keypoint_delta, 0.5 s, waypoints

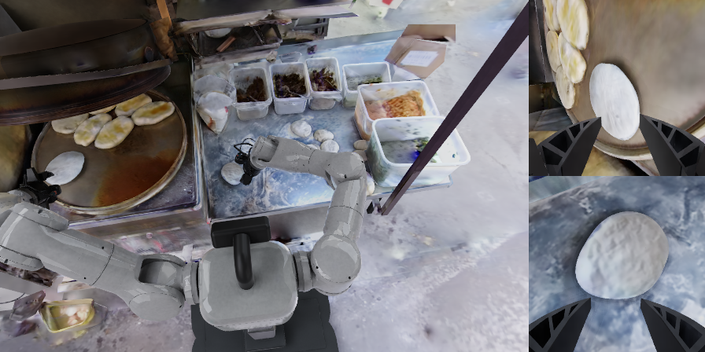R -107 1156 666, -40 91 12, 29 0 96, 50. L -744 930 524, -12 67 74, 11 75 -66, 49. Camera 1180, -2 87 50, 100 3 0

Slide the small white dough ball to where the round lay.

R515463495498499497500499506 L500500500500503497499496503
